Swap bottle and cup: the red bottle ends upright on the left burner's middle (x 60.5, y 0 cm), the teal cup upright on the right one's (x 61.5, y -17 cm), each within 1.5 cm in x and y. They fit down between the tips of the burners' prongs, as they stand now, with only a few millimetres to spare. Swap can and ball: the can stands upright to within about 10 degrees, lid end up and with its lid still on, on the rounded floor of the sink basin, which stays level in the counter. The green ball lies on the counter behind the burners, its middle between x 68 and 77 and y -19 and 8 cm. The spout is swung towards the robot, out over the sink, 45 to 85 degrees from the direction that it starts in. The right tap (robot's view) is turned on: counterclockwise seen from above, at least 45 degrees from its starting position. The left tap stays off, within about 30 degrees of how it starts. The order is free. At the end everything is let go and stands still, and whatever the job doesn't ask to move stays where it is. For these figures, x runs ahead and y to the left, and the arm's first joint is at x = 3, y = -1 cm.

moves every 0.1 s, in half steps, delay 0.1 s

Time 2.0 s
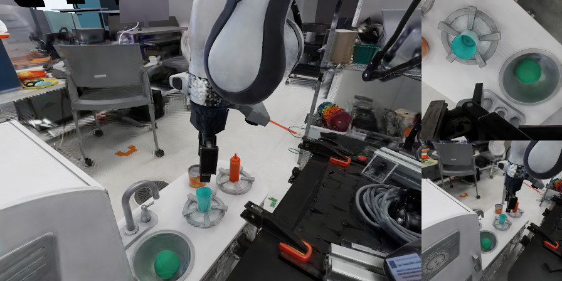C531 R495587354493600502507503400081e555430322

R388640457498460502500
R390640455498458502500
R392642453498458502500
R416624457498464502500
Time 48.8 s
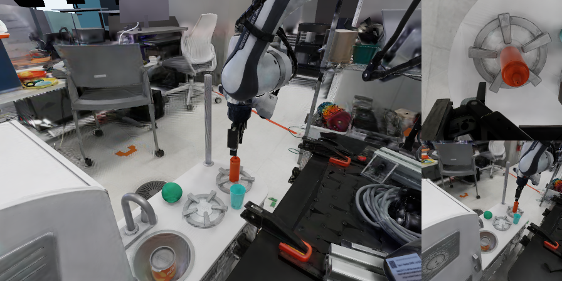C531 R522609412500600499469499405075e566456352

R498502498
hold
hold
hold
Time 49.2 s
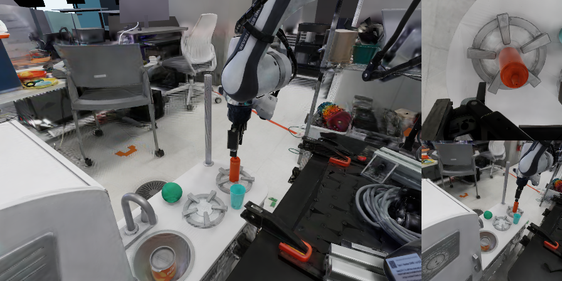C531 R522609412500600499469499405075e567457352

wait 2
R497516504
R494534509
R494550509
R494562509
R497566508
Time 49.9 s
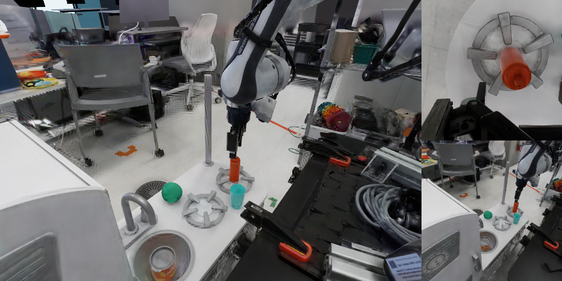C531 R521614412500600499469499405075e566460353

R497566508
R497564506
R500560502
R499544504
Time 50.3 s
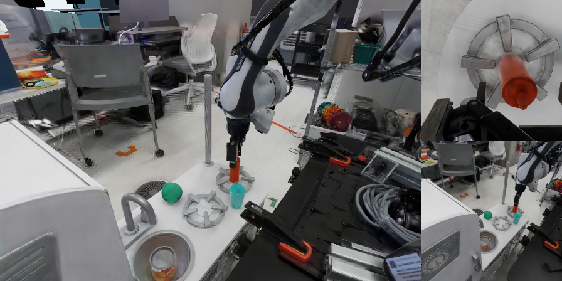C531 R522622411501600497469498405075e565467354

R499528508506498501500
R496512510506498501500
R496504511506498501500
R496500511
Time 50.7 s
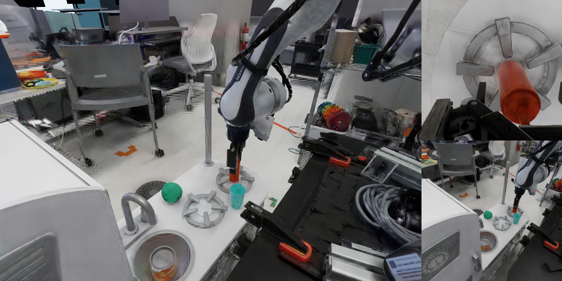C531 R522626411501600497469497405075e565471355

R498502510
R499502506
R502504502
R500502500
